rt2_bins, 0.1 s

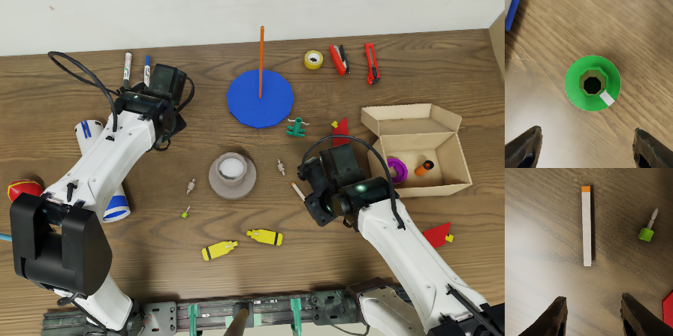R 232 -189 84, 22 13 -97, 51 -86 0, 33. L 424 181 131, 39 29 -88, 57 -82 -1, 55. Camera 54 -25 835, 34 -2 -94, -7 -100 0

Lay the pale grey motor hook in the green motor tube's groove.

0 128 128 128 128 128 128 171 128 128 128 128 128 128 113
